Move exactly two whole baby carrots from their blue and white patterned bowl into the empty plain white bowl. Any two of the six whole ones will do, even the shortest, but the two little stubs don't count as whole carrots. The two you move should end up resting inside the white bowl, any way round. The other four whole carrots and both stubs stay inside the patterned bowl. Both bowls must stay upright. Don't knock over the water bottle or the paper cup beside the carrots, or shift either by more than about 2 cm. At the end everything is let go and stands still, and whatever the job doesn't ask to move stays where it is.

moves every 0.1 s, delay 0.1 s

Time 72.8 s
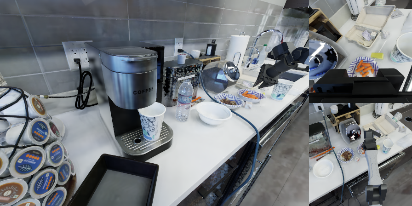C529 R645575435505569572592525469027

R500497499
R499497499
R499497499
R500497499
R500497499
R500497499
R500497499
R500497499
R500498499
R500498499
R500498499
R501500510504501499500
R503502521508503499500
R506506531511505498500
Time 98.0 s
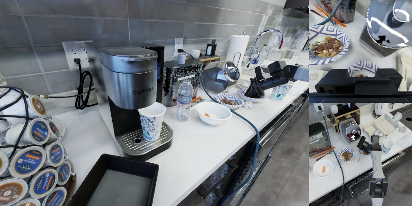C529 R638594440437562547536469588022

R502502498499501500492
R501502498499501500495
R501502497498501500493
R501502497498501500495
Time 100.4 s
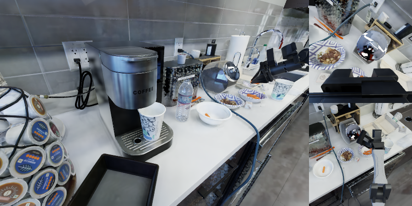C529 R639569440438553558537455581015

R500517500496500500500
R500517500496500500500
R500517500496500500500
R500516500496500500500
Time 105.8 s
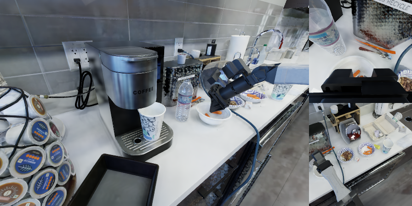C529 R566589391450575544555488583015

R500506499500500498515
R500504499500500498507
R500502499
hold
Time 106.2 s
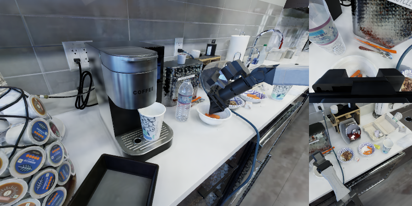C529 R566590391451576544555488583029

hold
hold
R499496501
R499496501
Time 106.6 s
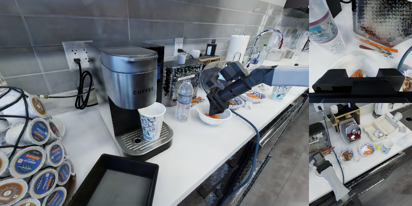C529 R566591390453577543555487583029

R499496501
R499496501
R499496501
R499497501
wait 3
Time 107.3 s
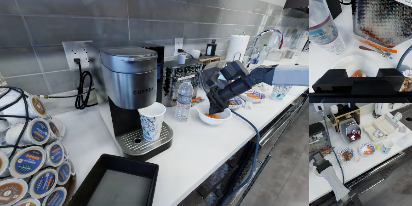C529 R566591390452576544555487582029

R500490500502500501500
R500479500503500503500
R500466499505500505500
R501453499507500506500
R502441498509500508500
R502430497511500510500
R506426494510500509520
R510430490508500507520
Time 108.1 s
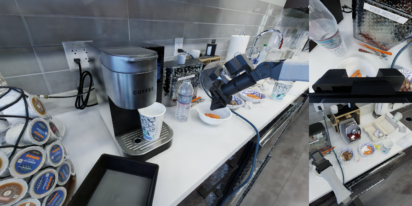C529 R566579390448571548556486582040

R516441484504500504509
R520449481501500501500
R521456480500500500500
R518459484501500501500
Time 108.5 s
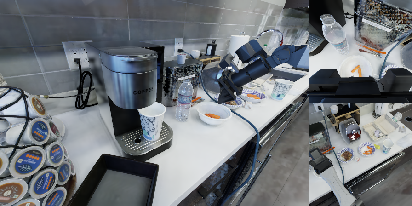C529 R571570384451574545555487582049

R516463486502500501500
R514466489502500502500
R510470493503500503500
R509471494503500503500
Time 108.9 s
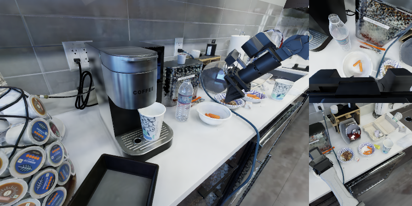C529 R574567381453577543555487583049

R510471494503500503500
R511471493503500503500
R511470493503500503500
R512470492503500503500
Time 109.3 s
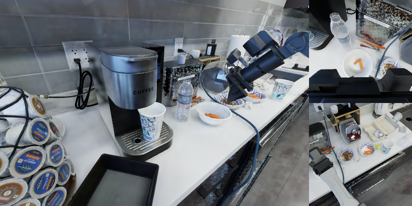C529 R576566379454579542555488583049

R511470493503500503500
R509472495504500503500
R507473498504500504500
R506475499504501504500
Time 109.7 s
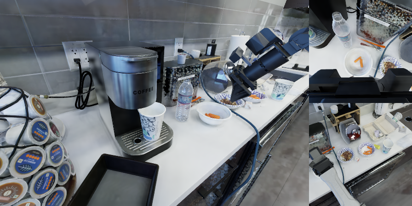C529 R577564377455579541554488583049

R506476498504501504500
R506478498504501504500
R506478498504501503500
R505481497503500503500
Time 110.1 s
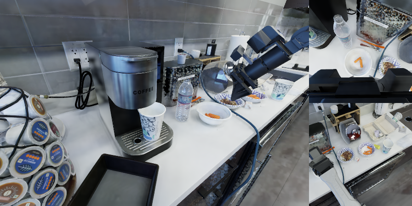C529 R578561377453577543555487583049

R503490498
hold
R500504501
R500506501
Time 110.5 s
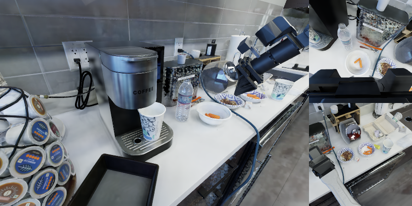C529 R578557376452575544555487583049

R500505501
R500505501
R500505501
R500505501
R500505501
R500505501
R500505501
R500505501
R500505501
R500505500
R500505500
R499504500
R499502501
R499502501
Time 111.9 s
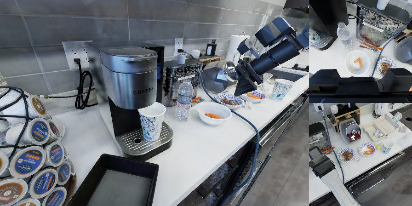C529 R579557377452576544555487583049

R499502501
hold
hold
hold
hold
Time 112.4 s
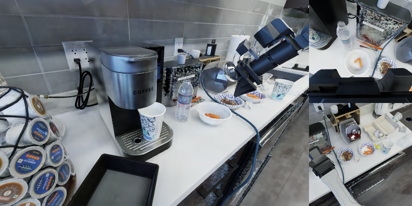C529 R579558377452576544555487583049

hold
hold
hold
hold
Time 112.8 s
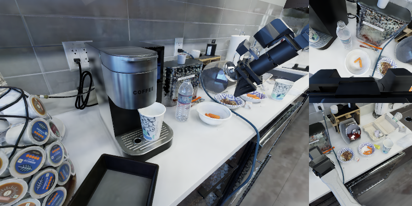C529 R579558377452576544555487583049

hold
hold
hold
hold
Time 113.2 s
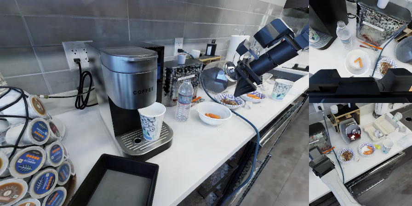C529 R579558377452576544555487583049

done
